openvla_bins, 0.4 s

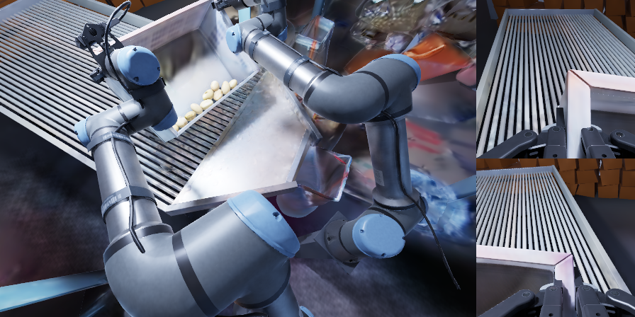R -87 -609 752, -71 -30 64, 62 -70 36, 11. L -419 -291 603, -70 -31 64, 61 -73 31, 11. Camera 800, 0 -46 -89

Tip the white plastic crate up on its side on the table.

124 122 131 130 125 126 0 128 125 129 130 125 128 0
